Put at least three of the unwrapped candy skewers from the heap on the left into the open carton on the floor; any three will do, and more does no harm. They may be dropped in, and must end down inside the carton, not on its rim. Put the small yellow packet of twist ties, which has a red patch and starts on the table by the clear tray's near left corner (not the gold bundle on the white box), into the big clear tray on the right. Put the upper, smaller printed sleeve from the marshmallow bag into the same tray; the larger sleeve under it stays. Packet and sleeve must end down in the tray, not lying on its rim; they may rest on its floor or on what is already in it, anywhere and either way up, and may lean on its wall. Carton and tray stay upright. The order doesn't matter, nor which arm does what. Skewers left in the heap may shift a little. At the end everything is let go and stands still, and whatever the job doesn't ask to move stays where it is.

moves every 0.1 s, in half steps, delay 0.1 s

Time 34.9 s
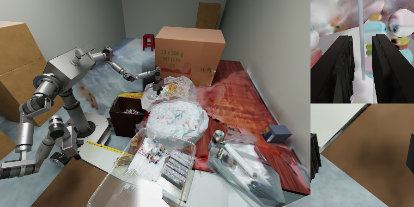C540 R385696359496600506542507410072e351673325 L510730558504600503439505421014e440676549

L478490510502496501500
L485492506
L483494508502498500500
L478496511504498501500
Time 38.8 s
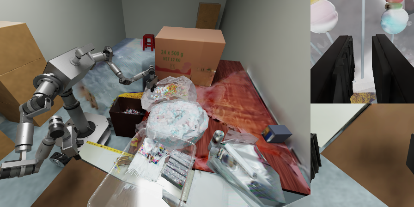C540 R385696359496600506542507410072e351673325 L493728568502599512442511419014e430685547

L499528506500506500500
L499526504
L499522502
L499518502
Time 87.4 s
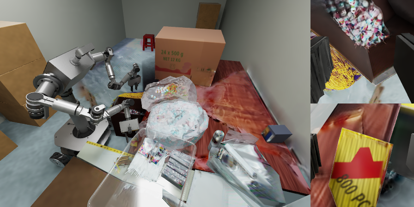C540 R458736407520577440402516488072e410658393 L440725569485599505430493429050e404696541

R502510500
R502510500
R502510500500502498500
R502504500
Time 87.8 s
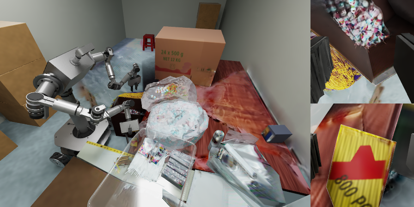C540 R459738407520577440402516488072e409659394 L440725569485599505430493429050e404696541

R500504500
R500506500
R500506500
R502506500
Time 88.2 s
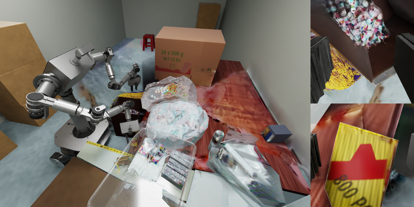C540 R459740407520577440402517488072e409660394 L440725569485599505430493429050e404696541

R502506500
R500504500
R500504500
R502504500
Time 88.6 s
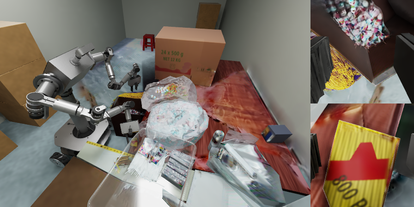C540 R459741407520577440402517489072e409660395 L440725569485599505430493429050e404696541

R502504500
R500504500
R500504500
R500504500
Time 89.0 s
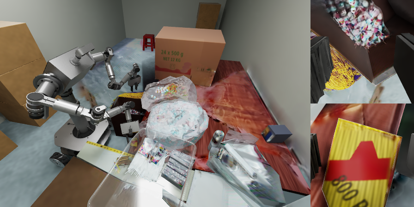C540 R460742406520577440402517489072e409661395 L440725569485599505430493429050e404696541

R500504500
R502504500
R502506500
R500504500500500500471
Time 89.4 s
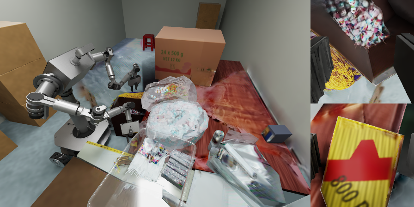C540 R460743406520577440402517489072e408661396 L440725569485599505430493429050e404696541

R500500500500500500471
R500500500500500500490
hold
hold
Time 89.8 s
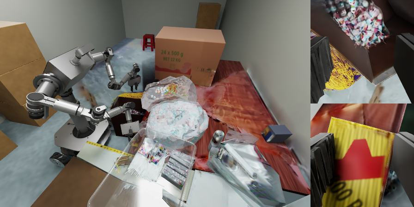C540 R460743406520577439402517489046e408661396 L440725569485599505430493429050e404696541

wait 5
R494500501
R488500503
R494500501
R494502501
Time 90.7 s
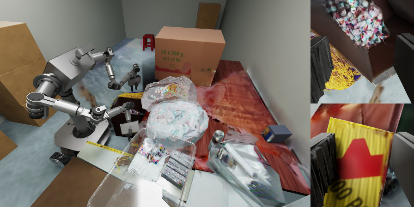C540 R459742407521577440402518489044e408661395 L440725569485599505430493429050e404696541

R490500500
R492500500
R496490501
R498478500
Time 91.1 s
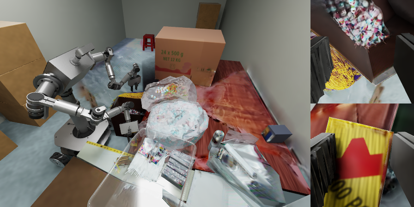C540 R458742407521577440402517489044e408661394 L440725569485599505430493429050e404696541

R504480499500500500528
R508486498500500500528
R504492499500500500505
hold
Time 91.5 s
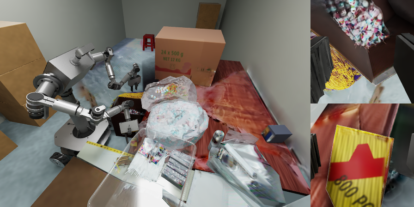C540 R458739407521577440402517488072e409660394 L440725569485599505430493429050e404696541

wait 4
R500502500
R502504500
R502504500
R502504500
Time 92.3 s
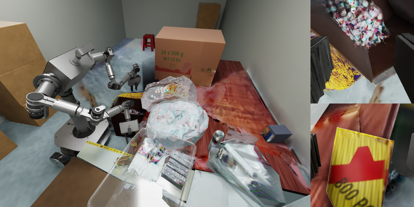C540 R458739407521577439402517489072e409660394 L440725569485599505430493429050e404696541

R502504500500500502500
R500504500
R502504500
R502504500
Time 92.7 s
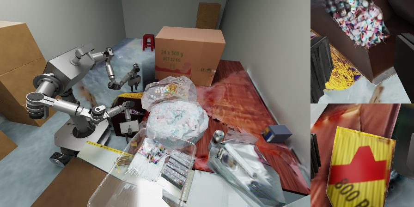C540 R458740406520577440402516489072e409660394 L440725569485599505430493429050e404696541

R502506500500502502500
R502506500
R502504500
hold
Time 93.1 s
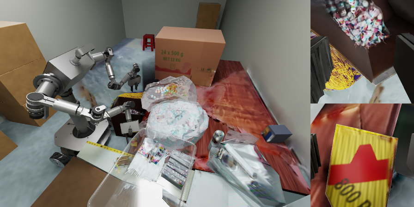C540 R459741406519578440402516490072e409660395 L440725569485599505430493429050e404696541

R500504500
R500506500
R500506500
R502504500
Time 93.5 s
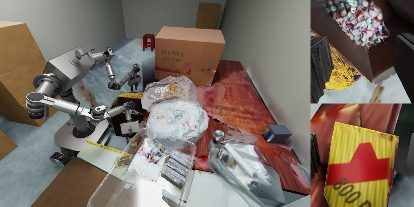C540 R459742406518578440402515490072e409661395 L440725569485599505430493429050e404696541

R502504500
R500506500
R500506500
R500504500
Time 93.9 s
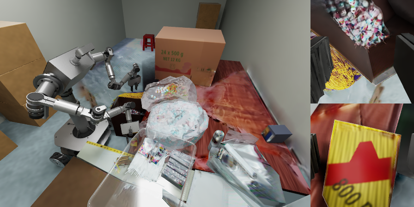C540 R459743406518578440402515490072e408661396 L440725569485599505430493429050e404696541

R500504500
R500504500
R500506500
R500506500
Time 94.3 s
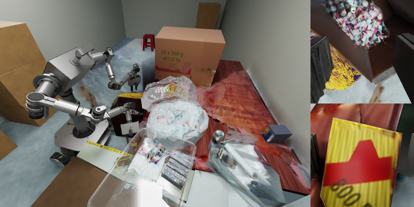C540 R459744406518578440402515490072e408661396 L440725569485599505430493429050e404696541

R500504500
R500504500
hold
hold
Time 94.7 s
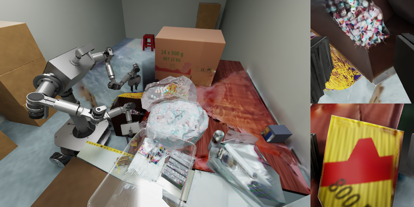C540 R459744406518578440402515490072e408662397 L440725569485599505430493429050e404696541

hold
hold
R500502500500500500472
R498502500500502500472
R500500500500500500487
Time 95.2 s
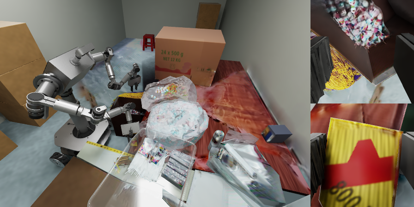C540 R460744406519577440402516490057e408662397 L440725569485599504430493429050e404696541

R500500502500500500488
R500500500500500500488
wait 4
R497486503
R493470504
R485444506500496500490
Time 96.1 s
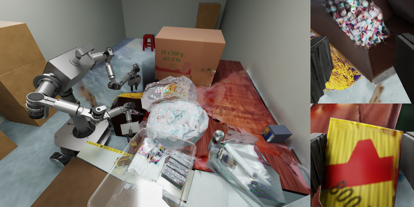C540 R459743407518578440402515489057e408661395 L440725569485599504430493429049e404696541

R480424509502492501490
R476412512504486501490
R472402511504482501490
R472400511505480503490
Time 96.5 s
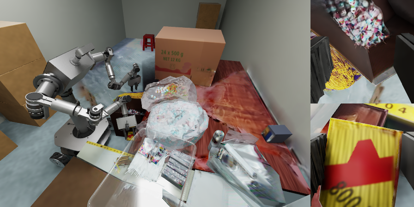C540 R453726409522579443403514482057e411654388 L440725569485599504430493429049e404696541

R472400511505480503490
R480400503505480503490
R489398498507480502490
R508404482505474503490
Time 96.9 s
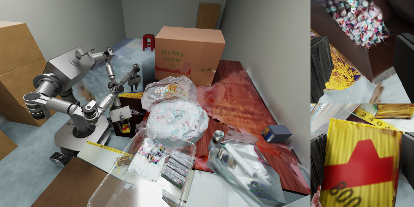C540 R447705411528582450406512467057e412643379 L440725569485599504430493429049e404696541

R525408467501468504490
R539412456499468504490
R545418450501468504490
R547418447501468504490
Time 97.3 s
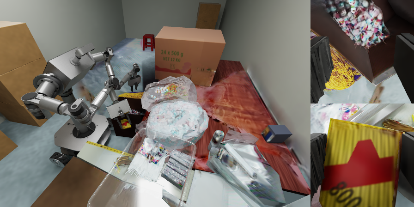C540 R453685403536583458417508445057e410630367 L440725569485599504430493429049e404696541

R547418447501468504490
R526452471502484501490
R506488490
hold
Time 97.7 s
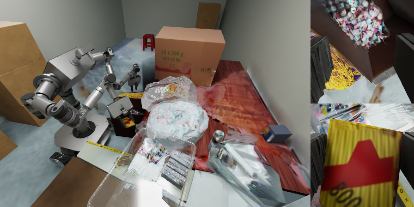C540 R460672396540585466428507431057e406623357 L440725569485599504430493429049e404696541

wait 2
R504504501e500502502
R517520504502496501490e500506500
R534540504503490503490e499514496
R549556500503486505490e499520494
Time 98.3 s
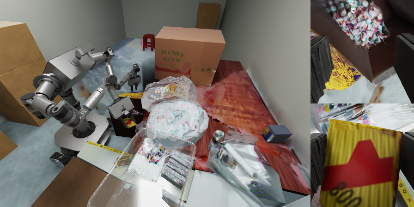C540 R463676397541586468430507429057e406624357 L440725569485599504430493429049e404696541

R561570498505484505490e498524490
R569582487505482503490e495528489
R577588477502480500490e495532487
R576590465500478498490e493534487
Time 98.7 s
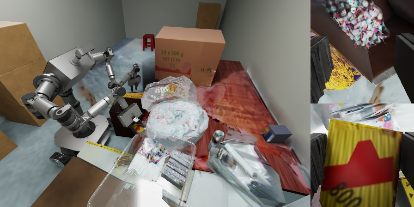C540 R478691396543587478440509420057e405629355 L440725569485599504430493429049e404696541

R575594453497478497490e493534487
R570590440492480494490e491532488
R564584431490480492490e491530488
R553572432490482492490e491526488
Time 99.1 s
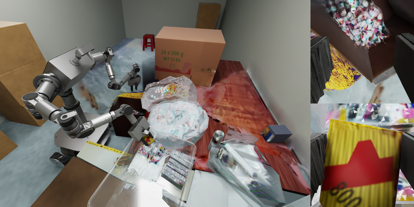C540 R495710386551584483456509411057e403636352 L440725569485599505430493429049e404696541

R541560432488484493490e491522490
R531550441488486495490e492520492
R522534454490490494490e494514493
R509520471493494498490e497508495
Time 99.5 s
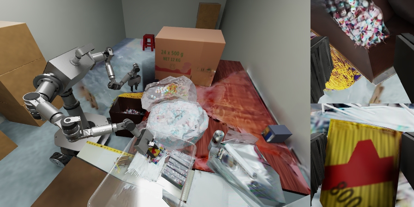C540 R504722372558580482467503406057e402640350 L440725569485599505430493429049e404696541

R502508489e500502498
hold
hold
hold
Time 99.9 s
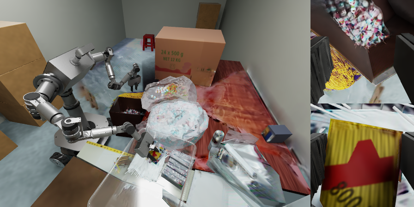C540 R504724370559579482469501405057e401641350 L440725569485599505430493429049e404696541

hold
R500500500500500500514
R502500500500500500512
hold
hold
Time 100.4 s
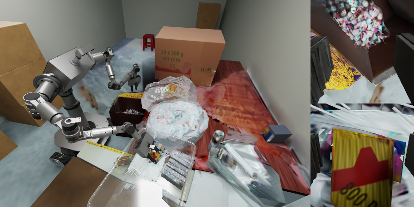C540 R505724370559579481469501405069e401641350 L440725569485599505430493429049e404696541

hold
hold
R500486500
R500472500
R501456506
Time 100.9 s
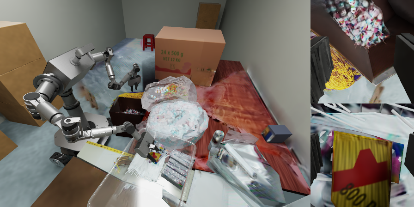C540 R505722369559579481469500405069e401640349 L440725569485599505430493429049e404696541

R502444510
R504428534501492496500
R505416556501486494500
R507414562499486494500
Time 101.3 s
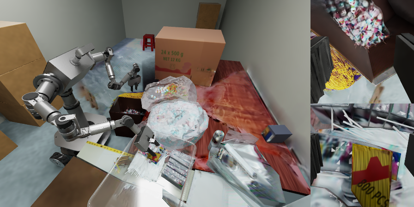C540 R505709375561578484473501404069e401635348 L440725569485599505430493429049e404696541

R507414564499486494500
R506412568501486494494
R508412566500486492494
R508414566501486494500
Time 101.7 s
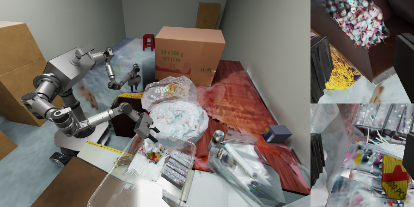C540 R506690389565575490483501401064e402628350 L440725569485599505430493429049e404696541

R506414566501486494500
R503450538501492496500
R501486512
hold
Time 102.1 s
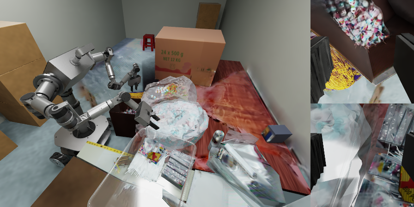C540 R507676400569573496491503400064e404623354 L440725569485599504430493429049e404696541

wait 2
R507508513498498499500e507504513
R523532554497496497500e523514544
R534564607499492496500e539528583
R533588653497486495500e544542613
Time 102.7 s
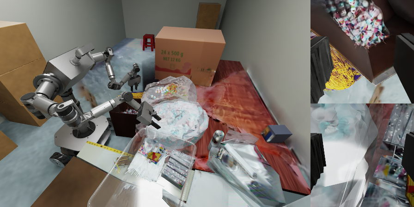C540 R511681407570571496493501400064e407626361 L440725569485599504430493429049e404696541

R521606682497480495500e536552633
R501610691501480494500e523556636
R483600677501480494500e507556624
R473580651501482498500e498546603
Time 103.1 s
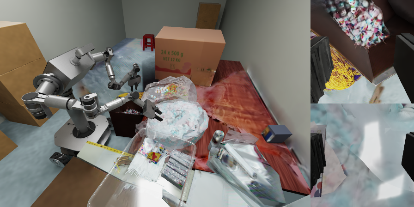C540 R514702445573568505506501400064e414636386 L440725569485599504430493429049e404696541

R476550594502490500500e495528565
R488522536e496512526
R498504507
hold
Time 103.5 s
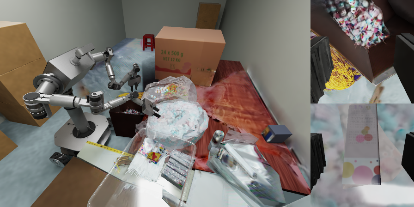C540 R510712461574567510513501401064e413641398 L440725569485599504430493429049e404696541

hold
hold
R505504503e499504506
R518516506501500498500e495512524
R531530509501502494500e491520541
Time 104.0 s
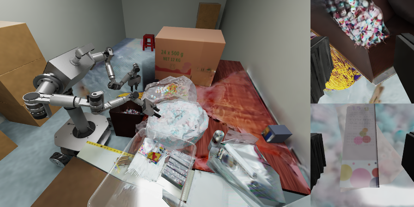C540 R512712461574566510512502401064e413642400 L440725569485599504430493429049e404696541

R531538507501504494500e488526552
R521538503499502496500e488522544
R513526503e491516531
R502510501e497506511
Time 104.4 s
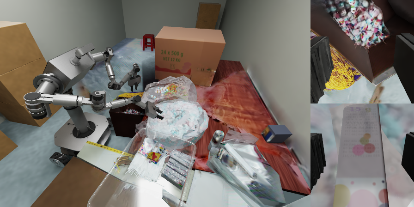C540 R518719462577563509511501401064e411646408 L440725569485599504430493429049e404696541

hold
hold
hold
hold
R500502500502500500491
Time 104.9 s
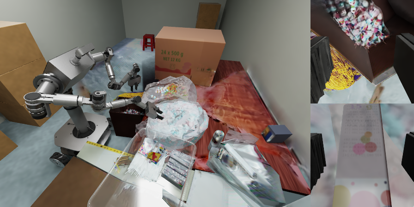C540 R518720462577563509511500401064e411647410 L440725569485599504430493429049e404696541

R500504500500500498491
R500506500
R499504502
R500504500
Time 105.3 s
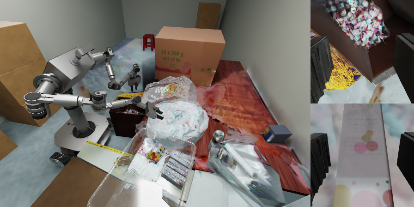C540 R518720463577563509511500401056e410647410 L440725569485599504430493429049e404696541

R500504500
R500506500
R500504502
R500504500
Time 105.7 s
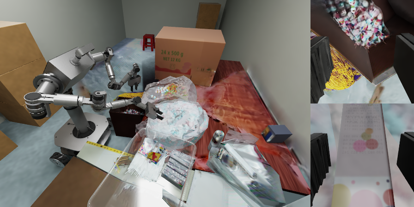C540 R518721463577563509511500401056e410648411 L440725569485599504430493429049e404696541

R500504500
R500504502
R500500500
R500500500
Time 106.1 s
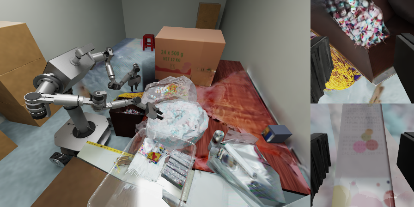C540 R519722463578562509511500401056e410648412 L440725569485599504430493429049e404696541

hold
hold
R500500500500500500483
R500500500500500500483
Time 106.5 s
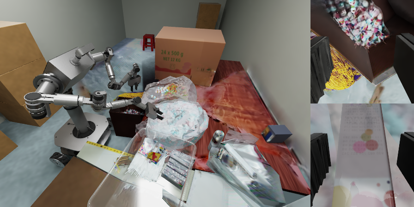C540 R519722463578562509512500401050e410648411 L440725569485599504430493429049e404696541

R500500500500500500495
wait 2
R500500500500500500506
R500486500
R500472500
R499450488500504500500
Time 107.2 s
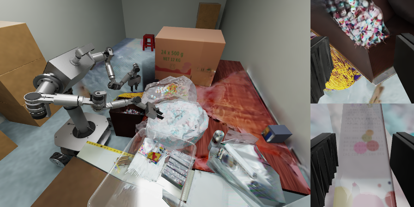C540 R518720463577563509511500401043e411647410 L440725569485599504430493429049e404696541

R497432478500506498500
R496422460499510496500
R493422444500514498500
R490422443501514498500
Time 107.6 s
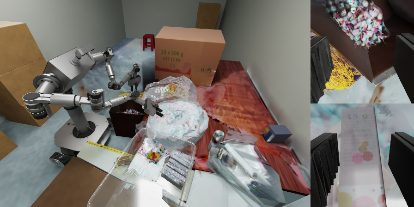C540 R517706457578562504505500400041e413639401 L440725569485599504430493429049e404696541

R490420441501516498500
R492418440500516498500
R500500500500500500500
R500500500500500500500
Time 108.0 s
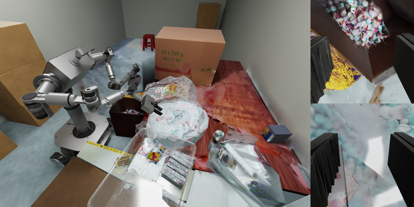C540 R515692446579561496495500400040e414630392 L440725569485599504430493429049e404696541

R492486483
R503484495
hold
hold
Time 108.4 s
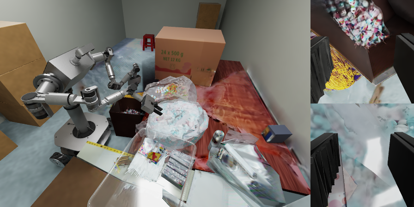C540 R515691445579562495494500400040e414630392 L440725569485599504430493429049e404696541

hold
R500510508500498502514
R499520515500494502500
R498524517500494502492
R498514509500496502489
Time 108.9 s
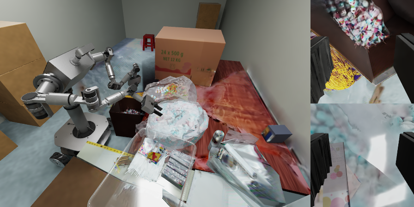C540 R514694447578562497496500400050e414631392 L440725569485599504430493429049e404696541

R498514509500496502504
R499520515500494502505
R500524516499494502500
R499524515499494502500
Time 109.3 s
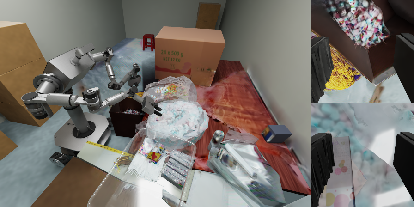C540 R514698449577563500500500400049e414633393 L440725569485599504430493429049e404696541

R498522517500494502500
R497518513500496502500
R499520515500494502507
R500522516500492502507
